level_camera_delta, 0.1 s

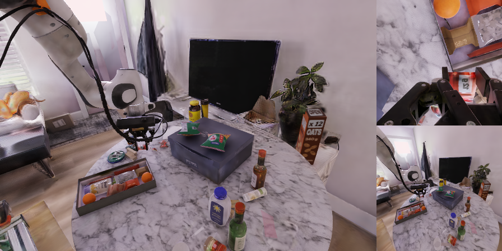R -238 469 687, 0 100 -6, -99 -1 -11, 40. Camera 588, -3 47 88, 100 6 0

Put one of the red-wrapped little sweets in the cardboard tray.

R486497410507462501460
